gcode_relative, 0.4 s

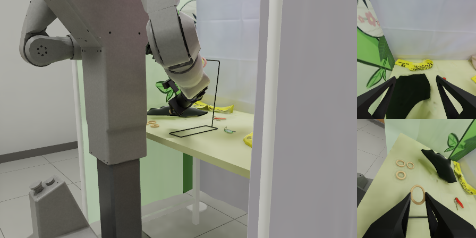R 267 4 83, 18 83 -53, 91 5 40, 31. L 442 242 273, 92 -2 -39, 0 -100 4, 89. Camera -518 -1061 338, 59 78 -22, 80 -60 -1

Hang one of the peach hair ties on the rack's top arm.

T1 G91 G1 X-14.2 Y-58.9 Z31.8 A9.6 B-15.8 C-4.8 S31.5
